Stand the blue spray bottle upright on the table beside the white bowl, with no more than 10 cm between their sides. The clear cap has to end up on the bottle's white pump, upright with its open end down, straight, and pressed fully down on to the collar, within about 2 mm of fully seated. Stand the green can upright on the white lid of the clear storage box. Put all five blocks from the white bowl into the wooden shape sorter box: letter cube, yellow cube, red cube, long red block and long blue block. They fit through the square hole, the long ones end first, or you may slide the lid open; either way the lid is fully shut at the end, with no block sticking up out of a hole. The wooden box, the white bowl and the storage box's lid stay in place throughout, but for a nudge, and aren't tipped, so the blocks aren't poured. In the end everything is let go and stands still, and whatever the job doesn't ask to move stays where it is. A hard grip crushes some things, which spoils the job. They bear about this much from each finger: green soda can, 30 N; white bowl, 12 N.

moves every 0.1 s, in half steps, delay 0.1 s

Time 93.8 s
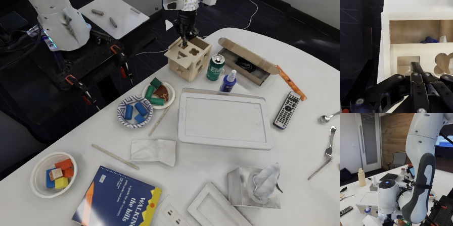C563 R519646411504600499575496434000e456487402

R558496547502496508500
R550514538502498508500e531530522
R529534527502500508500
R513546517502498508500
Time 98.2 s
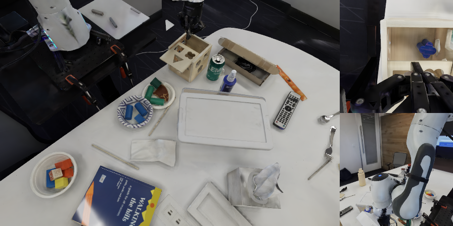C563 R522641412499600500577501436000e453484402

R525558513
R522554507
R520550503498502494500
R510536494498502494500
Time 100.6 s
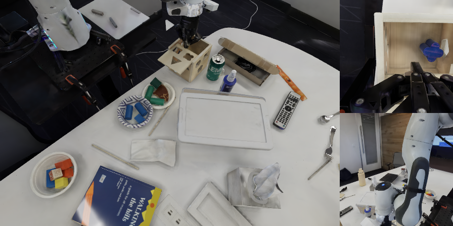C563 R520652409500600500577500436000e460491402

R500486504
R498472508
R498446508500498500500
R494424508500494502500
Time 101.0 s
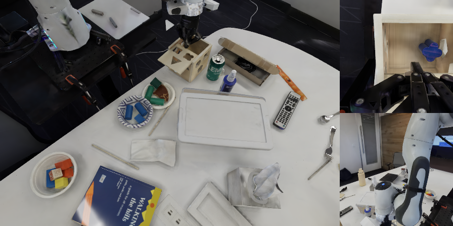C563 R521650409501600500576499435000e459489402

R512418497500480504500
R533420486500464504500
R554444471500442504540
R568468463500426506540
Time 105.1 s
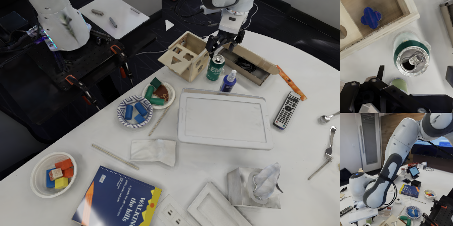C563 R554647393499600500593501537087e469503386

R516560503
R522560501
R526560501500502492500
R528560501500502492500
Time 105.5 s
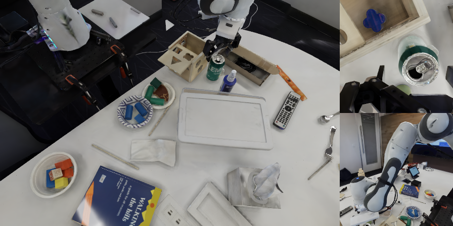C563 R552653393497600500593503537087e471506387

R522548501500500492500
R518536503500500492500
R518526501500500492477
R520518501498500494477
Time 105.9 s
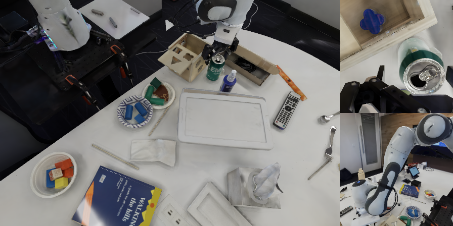C563 R552658393497600501593502537086e472509387

R520516501498500494480
R520516501498500494489
R520516501498502494500
R518516499500502494500
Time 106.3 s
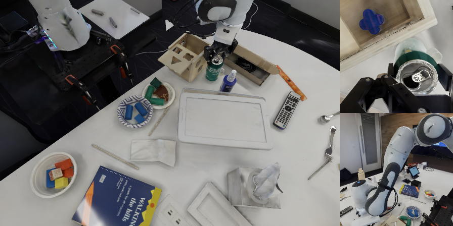C563 R552658393497600501593502537065e473509387

R512488501500502494500
R502460500
R502438500
R506418500
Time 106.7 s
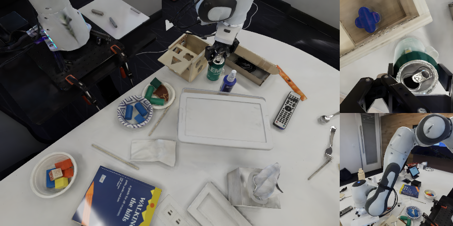C563 R554658393499600501593500537065e473509387

R498428502
R486448503
R476468503502502506500
R472482505502502506500
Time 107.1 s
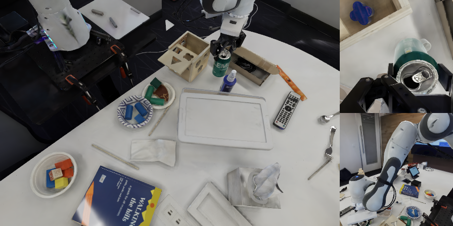C563 R558650393503600499593497537065e470505387

R472486505502502506500
R474486503502502506500
R478484501502502506500
R486486499
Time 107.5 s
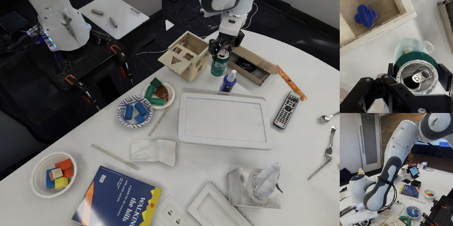C563 R556649393502600500593499537065e470504387

R492490500
R498496502
hold
R502504502
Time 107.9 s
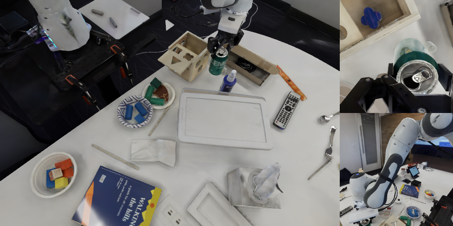C563 R554647393500600500593500536065e468502386

R502504500
R504504500
R504504500
R504504500
R504504500
R504504500
R504504500
R496472500
R490438500
R486384499
R480336501
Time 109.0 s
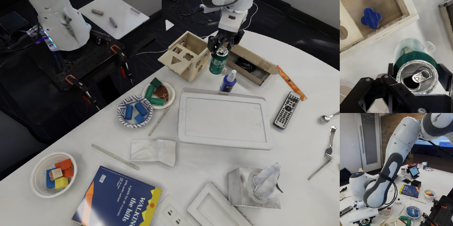C563 R555644393500600500593500537065e467500387

R475306487
R471296473
R469322432502480500500
R469354398504460500500
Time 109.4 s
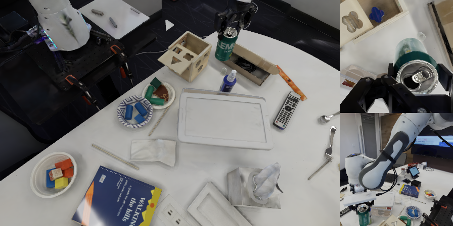C563 R555618391500600499593500536065e456488387

R473412361504440500500
R478458337506428502500
R487496325506422502500
R499514324508422502500
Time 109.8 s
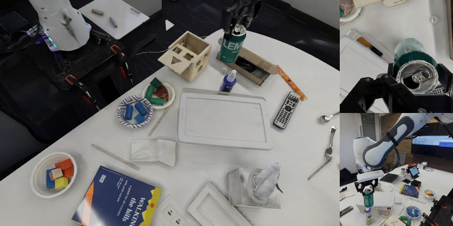C563 R552603372500600497583501555065e447482384

R513526324508420500500
R521536323506416500500
R524552339506422500500
R523564355504428500500
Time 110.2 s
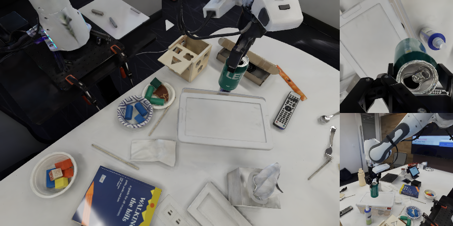C563 R549606341499600499553501585065e447486373

R523582391504450500500
R524594419504468498500
R524586455502482498500
R525572475502488496500e535550478
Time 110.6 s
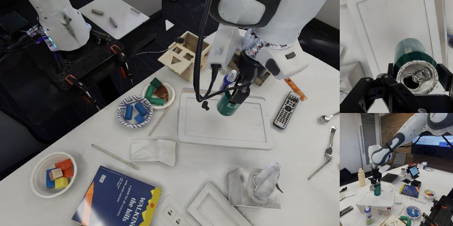C563 R549617325498600501533500594065e451495363

R527552485500492494500
R525538487498492494500
R523532489498494494500
R522530491496494494500
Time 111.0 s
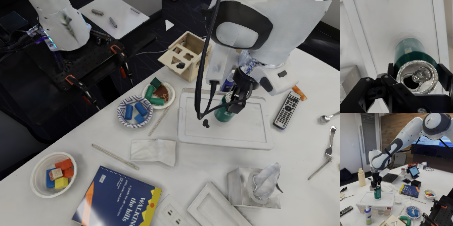C563 R549626324497600502532499595065e454500360

R516524491496494492500
R510516494496494492500
R508512492498494494523
R506512494498494494523
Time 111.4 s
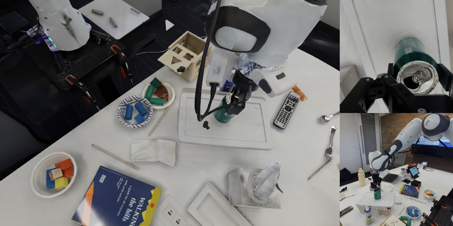C563 R550628324497600502531499595066e455501360

R506512494498494494520
R506510492498494494512
R502484496498494494500
R496460498498494494500
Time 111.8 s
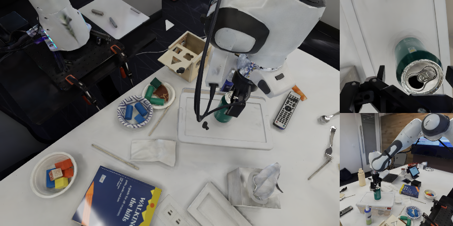C563 R550628324498600502531499595087e455501360

R494432502498496496500
R490406504
R494404504
R496412504
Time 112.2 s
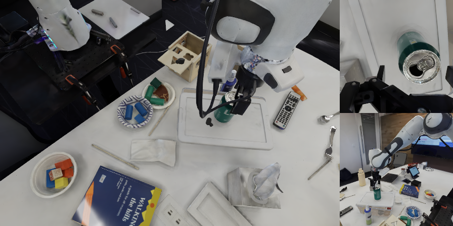C563 R551621322500600499530501595087e453498361

R496442508
R496468510
R496486510506496500500
R496494510506496500500
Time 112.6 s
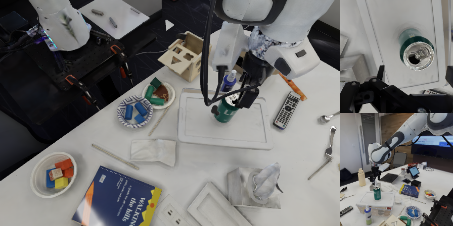C563 R551612322500600499530501595087e451494363

R496494508
R498494504
R498494502
R498494500
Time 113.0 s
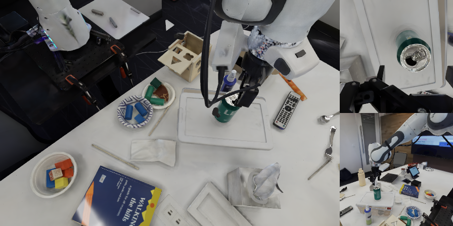C563 R551612323500600501529499596087e451494363

hold
hold
hold
hold
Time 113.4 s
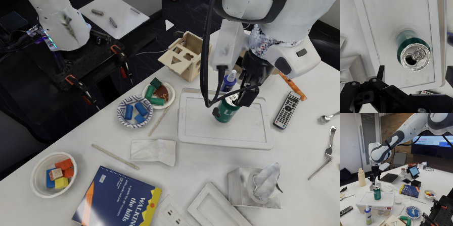C563 R551611323500600501529499596087e450493364

hold
R497474518500514500500
R494446534502526502500
R503452558502552502500
R514470577504572502500
R527510593504586504460
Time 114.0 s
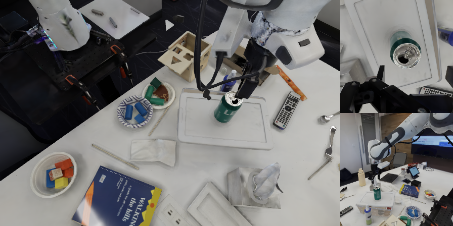C563 R551606327500600504542497591087e449491366

R537544598504594506460
R541576604504598506461
R545596610502600504470
R548610615502600502479
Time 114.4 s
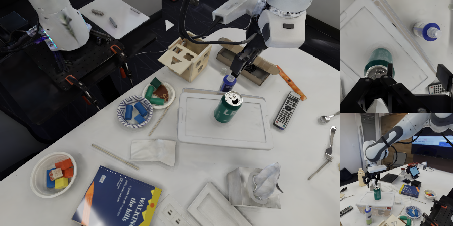C563 R555610345499600508577496564061e453491371

R550616619502602500488
R550616619502602500500
R548614619500602500500
R546614616500602500500
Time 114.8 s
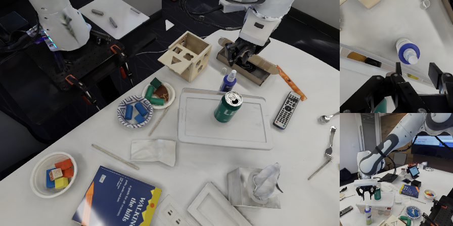C563 R560625365501599512598497520044e461496377

R546614616500600500500
R545612606500600500500
R543612596500600500500
R542610578500590500500
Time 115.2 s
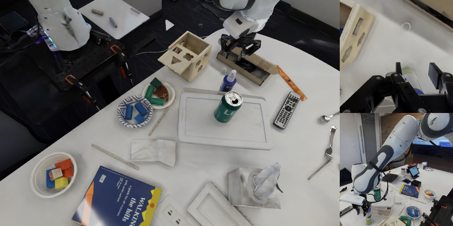C563 R564640385504599513596500471044e469503385

R543608564500578498500
R542606546498552498500
R540608534496532496500
R529604519494518496500
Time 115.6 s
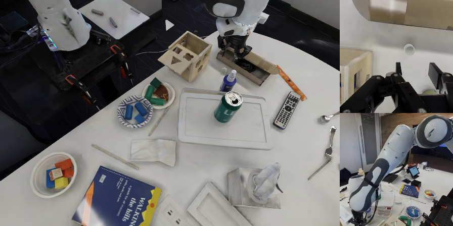C563 R566654397506599514581503441044e475511392

R520602509494512496500
R518574501494508494500
R522548497494506494500
R524526495494506494500
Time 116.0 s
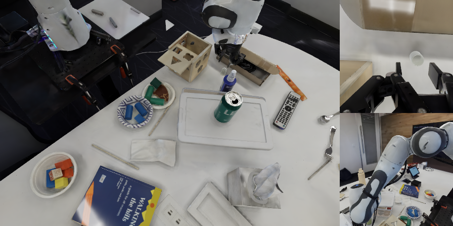C563 R565666399506599513578503438044e479519394

R526514495494504494500
R524512495494504496500
R520514495494504496500
R516514497494504496500
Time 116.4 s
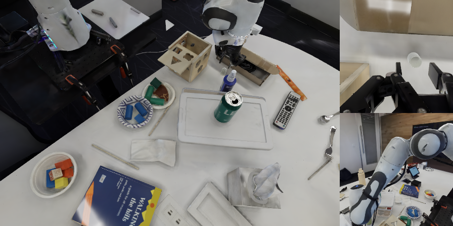C563 R567666399507599513578502437044e479521394

R510514498
R506510500
R502504498
hold
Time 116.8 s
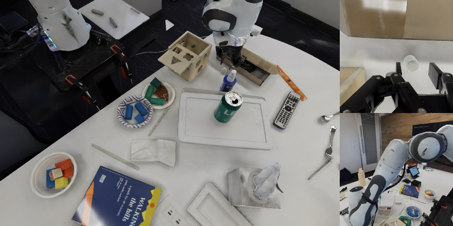C563 R569669399509599510577500436044e480523396

R500496498
R498496498
R496496500
R496498502
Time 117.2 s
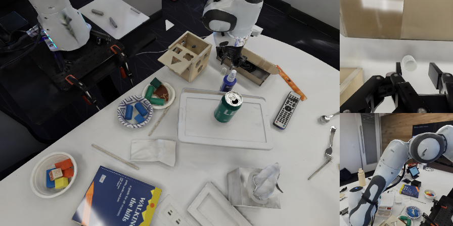C563 R569669399510599510577499436044e480524396

R496498502
R496498502
R496498502
R496498502
R500514500
R506530498
R506542498
R508548498
R510546498
R512542499
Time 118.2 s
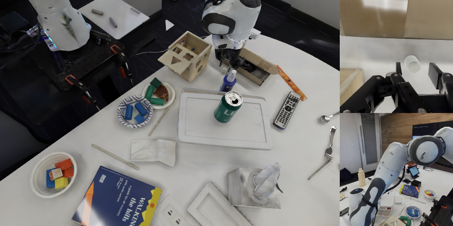C563 R568673399508599510577500436044e481526396

R514538499
R514538499
R508528498
R502520498
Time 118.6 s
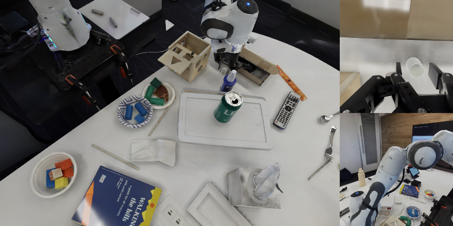C563 R568677399508599510577500436044e482530396

R504514500
R504508500
R506506500
R506506500
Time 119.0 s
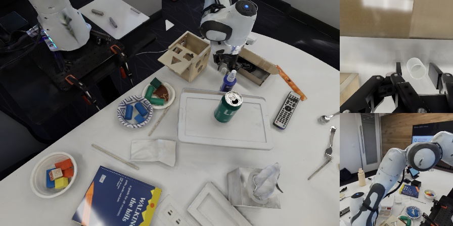C563 R568679398508599510577500436044e482531396

R506506500502498498460
R506506500502498498460
R504506500502498498460
R504506500502498498468
